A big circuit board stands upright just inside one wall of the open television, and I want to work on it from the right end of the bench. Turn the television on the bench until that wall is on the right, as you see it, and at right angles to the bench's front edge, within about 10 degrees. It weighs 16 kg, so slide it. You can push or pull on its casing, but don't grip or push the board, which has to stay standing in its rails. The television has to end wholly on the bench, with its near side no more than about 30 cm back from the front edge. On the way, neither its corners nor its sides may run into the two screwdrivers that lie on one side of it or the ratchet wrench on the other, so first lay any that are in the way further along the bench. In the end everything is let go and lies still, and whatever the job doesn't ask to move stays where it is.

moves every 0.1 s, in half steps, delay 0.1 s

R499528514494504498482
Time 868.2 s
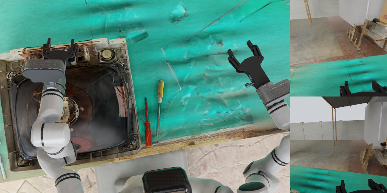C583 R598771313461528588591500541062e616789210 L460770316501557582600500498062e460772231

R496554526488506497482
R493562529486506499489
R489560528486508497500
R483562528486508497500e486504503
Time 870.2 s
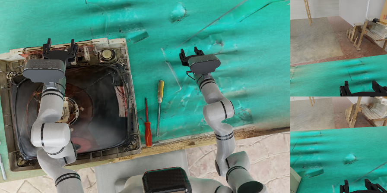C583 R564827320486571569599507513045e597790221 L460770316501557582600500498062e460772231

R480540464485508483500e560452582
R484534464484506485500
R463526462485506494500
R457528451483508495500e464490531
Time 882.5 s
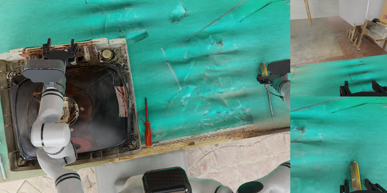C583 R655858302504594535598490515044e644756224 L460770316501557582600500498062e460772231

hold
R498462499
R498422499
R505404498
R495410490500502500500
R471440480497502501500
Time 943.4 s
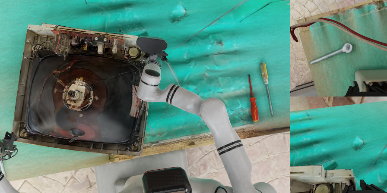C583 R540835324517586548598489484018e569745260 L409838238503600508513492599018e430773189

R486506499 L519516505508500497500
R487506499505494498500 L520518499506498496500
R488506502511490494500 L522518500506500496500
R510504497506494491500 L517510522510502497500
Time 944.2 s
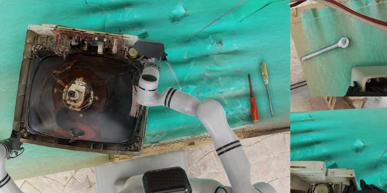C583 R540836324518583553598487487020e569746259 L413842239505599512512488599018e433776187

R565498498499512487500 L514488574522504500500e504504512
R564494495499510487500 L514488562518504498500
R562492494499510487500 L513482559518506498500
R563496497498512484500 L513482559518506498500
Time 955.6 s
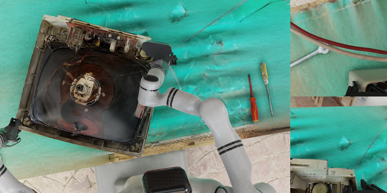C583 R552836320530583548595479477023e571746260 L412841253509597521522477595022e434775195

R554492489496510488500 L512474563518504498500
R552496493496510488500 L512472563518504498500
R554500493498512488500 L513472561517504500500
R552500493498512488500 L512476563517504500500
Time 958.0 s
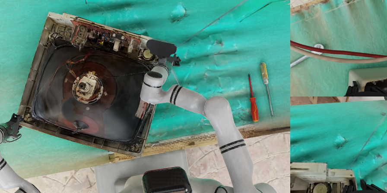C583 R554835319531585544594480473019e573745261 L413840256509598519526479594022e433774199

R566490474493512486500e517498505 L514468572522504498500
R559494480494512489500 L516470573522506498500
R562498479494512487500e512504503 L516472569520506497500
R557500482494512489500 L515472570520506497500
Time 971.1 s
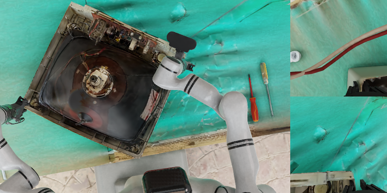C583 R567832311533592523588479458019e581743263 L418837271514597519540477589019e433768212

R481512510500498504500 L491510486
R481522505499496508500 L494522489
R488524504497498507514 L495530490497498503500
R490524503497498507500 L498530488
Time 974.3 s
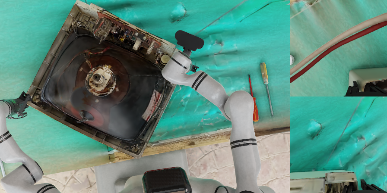C583 R571837309528595516588481455022e586745263 L420839275513598517544479587020e436767217

R559492471491508486500 L537490564517504494500
R559492471491508486500 L547494583521506491500e509496516
R561496470491510486500 L542494568516506491500e505494510
R561500470489510485500 L557498596523508490500e509494521
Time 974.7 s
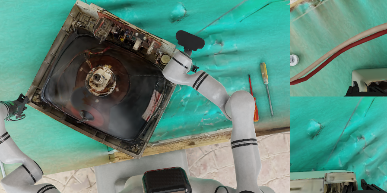C583 R571837309528595515587482455024e587745263 L419840275512598517545480587019e436767217

R563502471489510485500 L550490580521506491500e509498514
R564500469489510485500 L553488583521506489500e510496519
R562498468491508486500 L544480569519506490500
R563496467489510485500 L562488600524508488500e516494526
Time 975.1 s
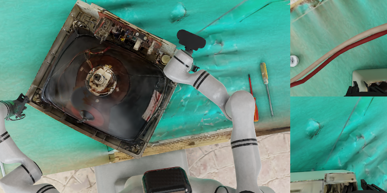C583 R571837308527595514587482454024e587745263 L419839275512598517545479587019e436766217

R563494467489510485500 L554486581519506490500e510494517
R565496466490510483500 L548482570518506492500
R567500466488508482500 L564488600524508488500e517494528
R568504464487508484500 L555486584521508489500e510492519
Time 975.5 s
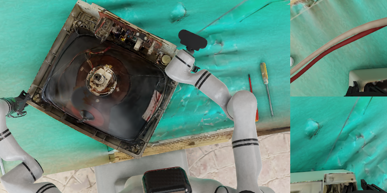C583 R572837308526596513587483454024e588745263 L418838274511598516545481587019e436765218

R568500464487510484500 L561486595522508487500e515490527
R569496463487510484500 L556478587521508491500e513492522
R567492462488510482500 L562490593521508489500e516492530
R567492460488510482500 L552486574518508492500
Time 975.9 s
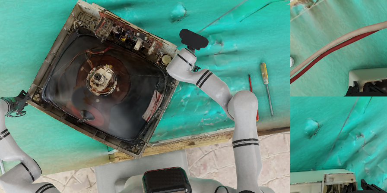C583 R572837308525596512587483453024e588745263 L418837274512598516545481587019e435765218

R569492461488510482500 L570494605521510489500e522492537
R570496459486510482500 L565492586520510488500e516494526
R580496454484510481500e515504500 L564490583520510488500e517492528
R575498457486510482500 L568488589520510487500e518492531
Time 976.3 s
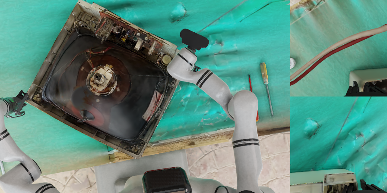C583 R572837308524596511586484452023e589745263 L418836276511598518546479586018e435765218

R575496457486510482500 L571494586518510486500e520492531
R576494455484510481500 L576494590517512485500e522490537
R576494455484510481500 L565480571515510489500
R575490452485510479500 L592490599519514484500e525492540
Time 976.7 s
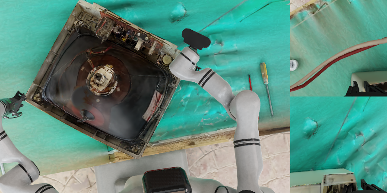C583 R572837307523597510586485451023e590745263 L418836278511598517547480586019e435764218

R575490452485510479500 L579488583518510486500e518496526
R577494453485510479500 L569484570516510487500
R579498452484510481500 L599492599520514482500e527496536
R579496452484510481500 L585488583519512484500e519500523
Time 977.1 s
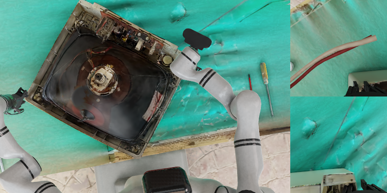C583 R573837307522597510586485451024e590745263 L417836278509598517548480586019e435763220

R580496450482510480500 L589488585519512484500e522500526
R580494450483510478500 L593488582519512484500e523502524
R578492449483510478500 L583490567515510484500
R578490449483510478500 L626494606522516476500e532504534
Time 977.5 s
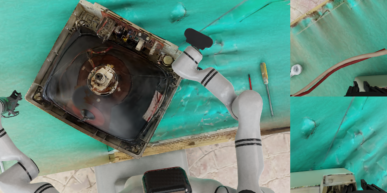C583 R573837307522597509585486450024e591745263 L418835282509597520548478585018e435763220

R579494447483510478500 L580496553512512485500
R581496446483510478500 L494510489
R584500445481510477500 L498508495
R584498445481512477500 L501508498
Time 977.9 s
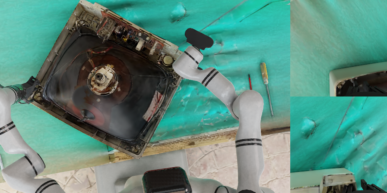C583 R573837307521597509585486450024e592745263 L429834290517595526551469580018e438763223

R582494444481512477500 L501512496497502503500
R574490448483510478500 L494516487494502504500
R567488451484508481500 L490516481493500502500
R563488454484508481500 L487516480495500502500
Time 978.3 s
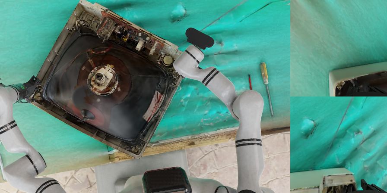C583 R573837307520598508585487449024e592745263 L429836289517595524551470581018e439763223

R560492457486508482490 L486514482494500504500
R563494456484508481500 L488518480494500504500
R554496461485506483500 L490516481495500502500
R549498463489506485500 L488516480495498502500
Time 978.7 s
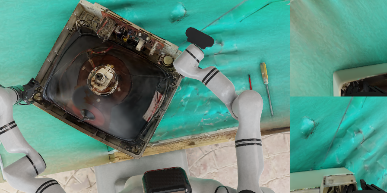C583 R573837307520598507585486449021e591745263 L427838288516596523552472581018e439764223

R551498464489504485506 L491512484495498502500
R551502464489504485500 L494512489
R551506464489506485500 L497510492
R551504464488506487500 L497510492
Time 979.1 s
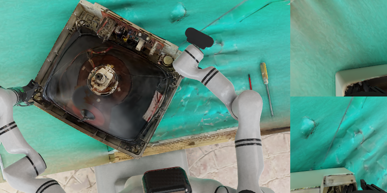C583 R573837307521598508585486449022e591745263 L427840287515596522551473582018e439764223

R500500500500500500500 L500500500500500500500
L500500500
R503500499
L498504495
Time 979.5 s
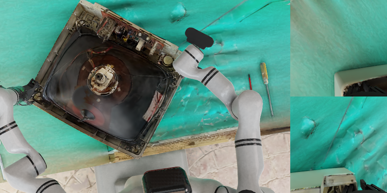C583 R573837307520598508585486449020e591745263 L427840288515596523551472581018e439764223

L498504493
L497502492
L497502492
L497502492
L496502494
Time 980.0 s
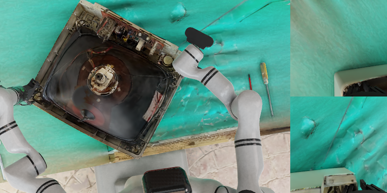C583 R572837307520598508585486449019e591745263 L427840288515596523551473582018e439764223

L498502495
hold
hold
hold
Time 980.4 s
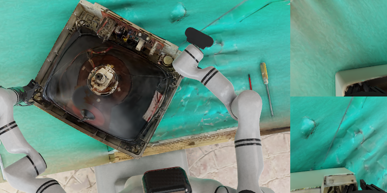C583 R572837307520598508585486449019e591745263 L427840287515596522551473582018e439764223

hold
L500480500
L500460500
L499450504
L501450503
L500454496
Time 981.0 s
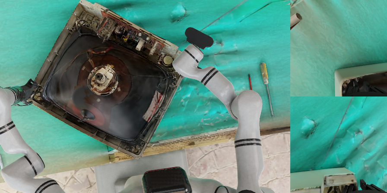C583 R572837307520598508585486449019e591745263 L427831287515596522551474582018e437762223

L497456490500498500500
L491476473496496500505
L489492463496496500505
L491500462496494500500
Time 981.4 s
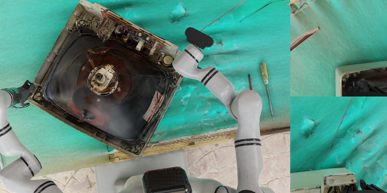C583 R572837307520598508585486449019e591745263 L425826282514597521550475583022e436761221

L495502479
L500502485498498499506
L498500482498498499506
L498502482
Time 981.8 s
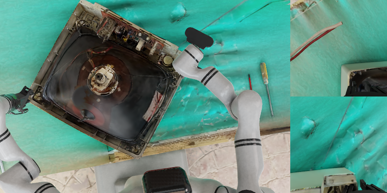C583 R572837307520598508585486449019e591745263 L424825278513597519548477585027e434763218

L498502484498498499500
L500502485
L499500487498498499500
L499502487
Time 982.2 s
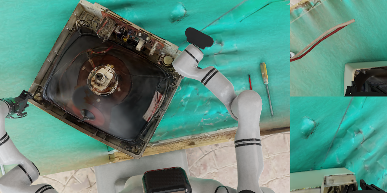C583 R572837307520598508585486449019e591745263 L423826274513597518547478586028e434764217

L499500491498498499500
L500500496
hold
hold
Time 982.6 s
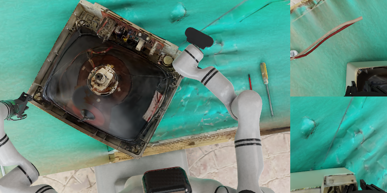C583 R572837307520598508585486449019e591745263 L423826273513598517546478586028e434765216

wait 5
L502522505
L503542510
L507546505
L504540501
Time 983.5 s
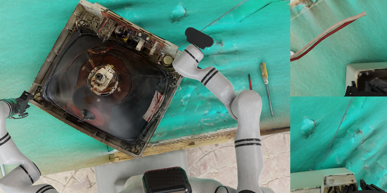C583 R572837307520598508585486449019e591745263 L424832275513598518546478586028e435766216

L503524499
L501522498
L498524499
L501522496
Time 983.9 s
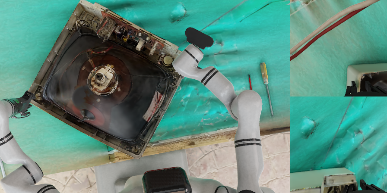C583 R572837307520598508585486449019e591745263 L424836275513598518546478586028e436768216

L502516501500500500495
L503514503500500500495
L505514504
L505510504
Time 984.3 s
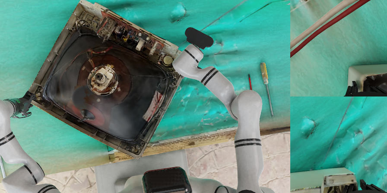C583 R572837307520598508585486449019e591745263 L424839276513597518545478587024e437768216

L504508506500502500494
L507508509500502500494
L508506512
L507502514
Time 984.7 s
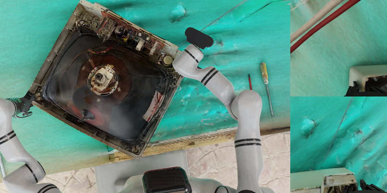C583 R572837307520598508585486449019e591745263 L424841275512598516545480587019e437768217

L510500513
L510498513
L510498513
L510498513
L510498513
L510498513
L510498513
R491500505500500500500 L510498513
R480502512501498503500 L510498513
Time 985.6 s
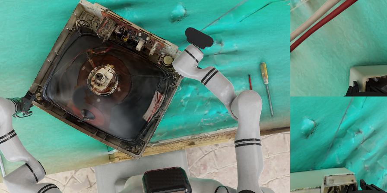C583 R572837307521598507585486449019e590745263 L424841275512598516546480587019e437768217

R483502510505494498500 L508498512
R486502507507492494514 L508496512
R488498504506490491500 L508496512
R490496505506490490495 L508496512
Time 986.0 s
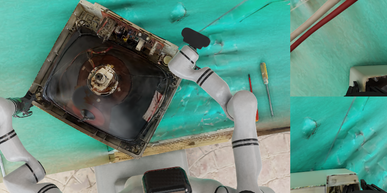C583 R572837308526596510586482451030e587745263 L424841275512598516546480587019e437768217

R510498495502494490487 L513490522508502497500
R532498485497500492491 L517486533513504494500
R541498484497504492500 L525484546516504493500
R553496480494506487500 L532484560518502492500
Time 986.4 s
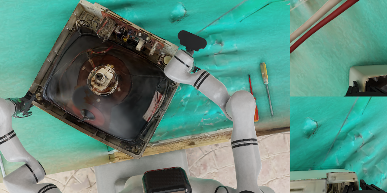C583 R573837307528595513587481454021e587745263 L424841276513598517546479586020e437768217

R557500480493506486500 L533480563518504492500
R561498477493506484500 L535474563520504493500
R561498477493508484500 L533468563520504493506
R560502479493508486505 L532464560520504493500
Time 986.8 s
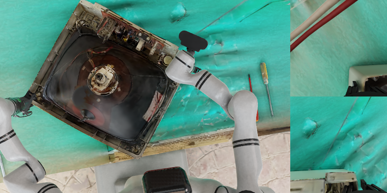C583 R573837307528595512586481453021e588745263 L424841276513598517546479586022e438768217

R566502474491508484500e510510497 L533466558518504492500
R561502477491508486500 L534470561518504492500
R559498476491508486500 L533476563517504494500
R558492473491508484500 L535478563517506494500
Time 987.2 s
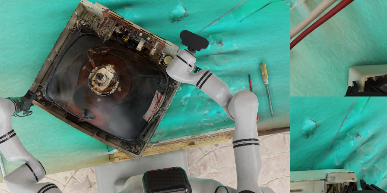C583 R573837307527596511586481453021e589745263 L424840276513598517546479586022e438768218

R558488473491508484500 L536476566518506492500
R559486471491508486500 L536472566520506493500
R559490471491508486500 L540470574523506492500e507496514
R561494470491508486500 L539472569520506493500
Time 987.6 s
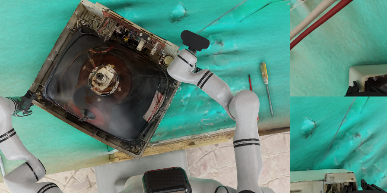C583 R573837306527596511586481452020e589745263 L424840277513598516547479586021e438768218

R569492467490508483500e515502500 L538474567520504493500
R572492464488510482500e513502499 L539474569521504491500
R564496463488510487500 L548474581523506490500e510494519
R566500464487510484500 L543476575520506493500
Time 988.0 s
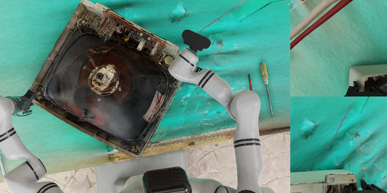C583 R574837306526596511586482452022e590745263 L425840277513598516548479586021e438767219

R563500465487508484500 L541476570520506493500
R568504464487508484500e510508497 L539476565518506492500
R563504465489508485500 L539472565519506490500
R561500464489510485500 L540468567521506491500
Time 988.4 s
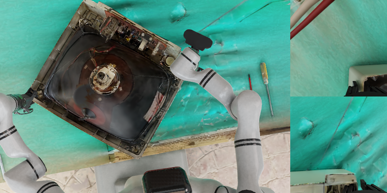C583 R575837306526596509585482451021e591745263 L425840278514598515549480585022e438767220

R560494463489510485500 L540468567521504491500
R560490461487510484500 L540468567521506491500
R558486463487508484500 L543464575521506491500e506492513
R560490461487508484500 L543470571520506493500
